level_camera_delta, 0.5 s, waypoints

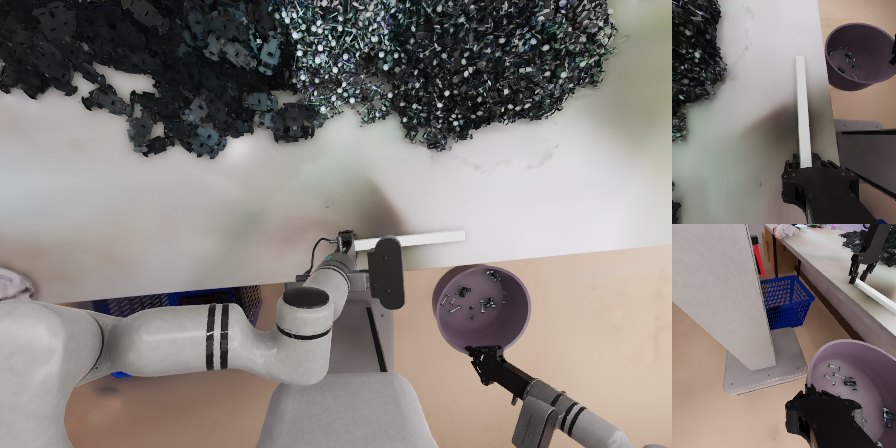R 308 652 -407, -51 86 9, 17 0 98, 2. L 35 610 -153, 21 98 2, 10 0 -100, 34. Camera 628, 1 99 -17, 100 -1 0

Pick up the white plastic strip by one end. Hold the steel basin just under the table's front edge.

R500470498500500500498 L500500500500500500501
